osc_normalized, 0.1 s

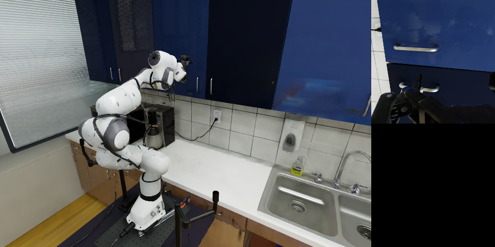R 426 5 961, 96 0 -28, 28 0 96, 87. Camera -631 -622 1138, 78 49 -39, 53 -85 0

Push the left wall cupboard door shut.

done
